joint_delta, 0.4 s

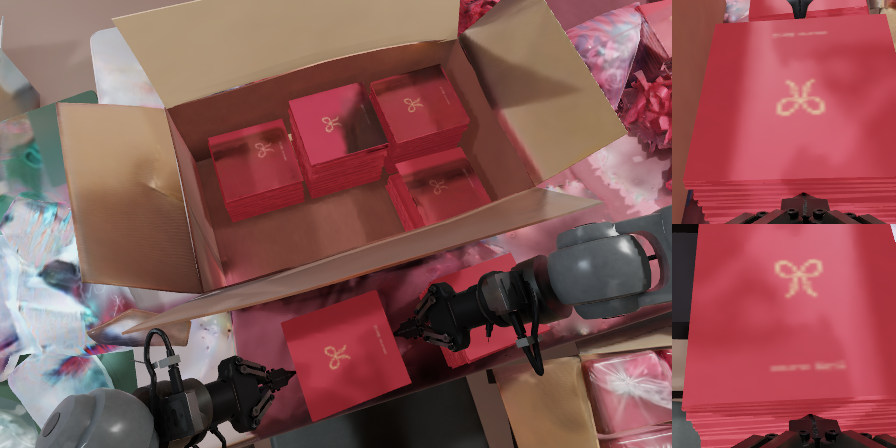R joints 39 36 -101 133 61 -26 -8, 263 12 188, 3 59 -80, 100 5 7, 0. L joints 110 -19 -52 -129 -18 12 50, 246 172 188, 14 -67 -73, -99 -9 -10, 0. Camera 188 154 910, 34 -13 -93, -24 -97 4

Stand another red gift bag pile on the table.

R398620461405475543583500 L249498863610568455422500
